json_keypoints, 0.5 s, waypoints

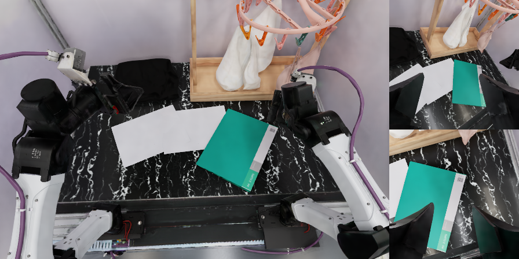R 283 -279 260, 73 -22 -65, -29 -96 0, 62. L 274 188 436, 84 -53 -15, -44 -81 40, 91. Camera -104 20 899, 48 -1 -88, -4 -100 -1
{"right": {"points": [195.8, -252.6, 338.0, 294.7, -239.8, 259.6, 271.1, -318.3, 259.9]}, "left": {"points": [173.6, 250.8, 454.3, 249.7, 142.7, 457.8, 298.2, 232.5, 413.8]}}

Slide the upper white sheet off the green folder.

{"right": {"points": [211.2, -251.2, 278.7, 285.4, -243.2, 180.4, 268.1, -298.6, 179.9]}, "left": {"points": [215.6, 218.7, 401.9, 276.4, 105.8, 369.7, 331.4, 198.2, 341.5]}}
